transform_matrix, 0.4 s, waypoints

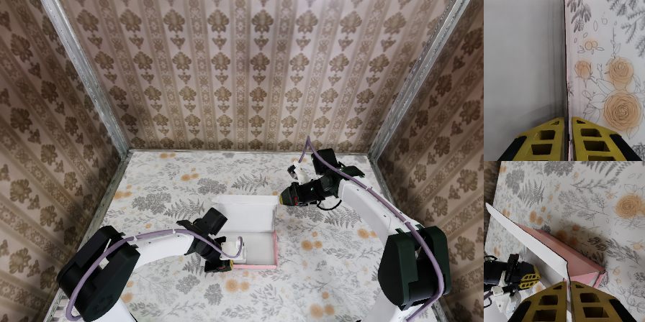R 372 -113 174, 16 67 -72, 37 -72 -59, 0. L 220 55 27, -5 -49 -87, -100 0 6, 1. Camera -81 7 856, 67 2 -74, 3 -100 0
right matrix: 0.913 0.374 0.164 0.372 0.173 -0.718 0.675 -0.113 0.370 -0.587 -0.720 0.174; gripper: 0.000
left matrix: 0.028 -0.998 -0.052 0.220 -0.870 0.001 -0.493 0.055 0.492 0.059 -0.868 0.027; gripper: 0.001

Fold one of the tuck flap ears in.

right matrix: 0.779 0.382 0.497 0.370 0.121 -0.870 0.478 -0.111 0.615 -0.312 -0.724 0.175
left matrix: 0.030 -0.999 -0.042 0.220 -0.871 -0.006 -0.491 0.055 0.490 0.051 -0.870 0.027; gripper: 0.000
